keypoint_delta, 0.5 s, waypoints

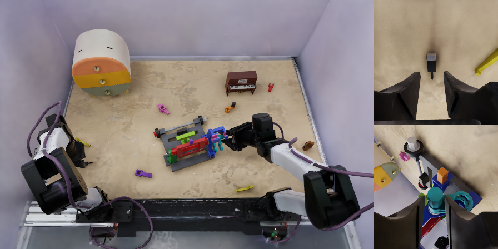R 152 881 439, -49 68 55, 24 70 -67, 30. L -414 927 350, -26 97 -3, -18 -2 98, 35. Camera 966, 0 87 49, 100 0 0

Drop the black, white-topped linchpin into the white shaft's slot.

R500500500501503498499496504 L498524499497498506499499497
